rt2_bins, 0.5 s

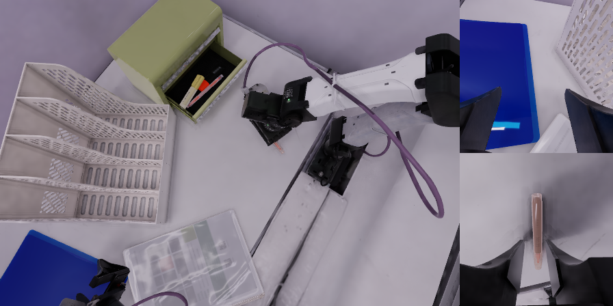R 179 -244 20, 22 -9 -97, -37 -93 0, 30. L 359 320 96, 98 2 -19, 5 -99 12, 87. Camera 150 21 736, 14 -21 -97, -85 -53 -1

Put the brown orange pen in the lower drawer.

0 128 129 130 128 126 132 179 128 128 128 128 128 128 0
